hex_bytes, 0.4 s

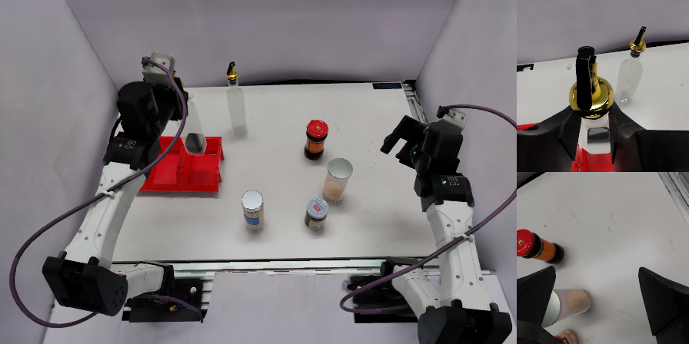R 348 697 502, 16 45 88, 90 29 -31, 86. L -217 586 593, 17 17 97, 99 1 -17, 29. Camera 952, -3 85 52, 100 4 0

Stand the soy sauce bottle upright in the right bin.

8008008008008008000004647FE8547F277E7FCFFF
